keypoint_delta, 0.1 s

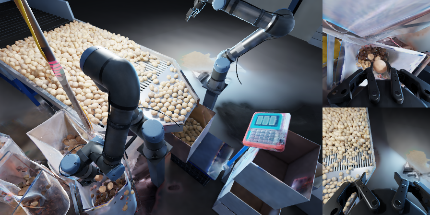R 215 472 1304, -38 87 32, 65 1 76, 87. L -371 939 271, 4 99 11, 68 -11 73, 43. Camera 1110, -1 76 65, 100 1 0

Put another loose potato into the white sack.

R500500500497500497503500503 L530574486467499491531494544
